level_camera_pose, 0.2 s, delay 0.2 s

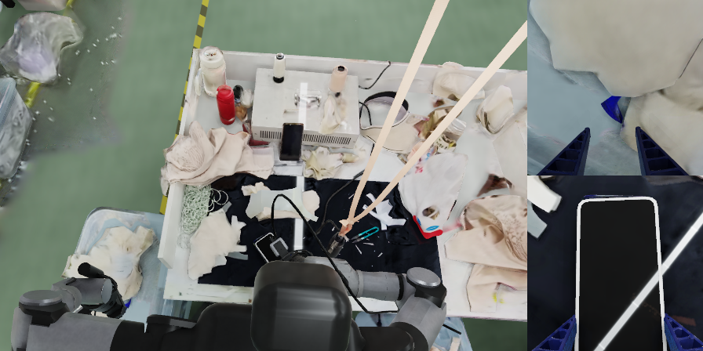R 76 1270 292, -30 86 40, 81 0 59, 70. L -461 1376 179, 0 100 -1, -54 1 84, 42. Camera 1307, 1 90 43, 100 -1 0
R519818323470586540581500559070 L385844295500600499446501584042

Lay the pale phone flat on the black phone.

R518818323470586540580500560036 L385844295500600499446501584040
